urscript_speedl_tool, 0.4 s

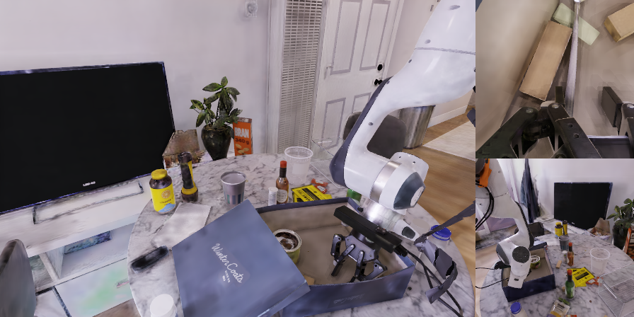R 259 567 430, -43 86 -27, -54 0 84, 42. Camera 583, -1 44 90, 100 2 0

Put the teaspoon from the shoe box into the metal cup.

speedl(in_tool([0.001, -0.002, -0.004, 0.00, 0.00, 0.00]), a=5)
rq_move(254)
